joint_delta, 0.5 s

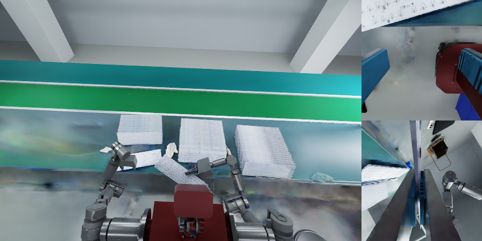R joints 136 -100 76 70 70 -94 -29, 353 -16 175, -17 91 -38, -87 4 50, 3. L joints -124 -76 112 -115 -34 137 -38, 378 389 148, 3 1 -100, 0 -100 -1, 74. Camera -73 44 1178, 66 0 -75, 3 -100 3

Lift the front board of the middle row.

R354433611488592568582497 L502498502498501501498500
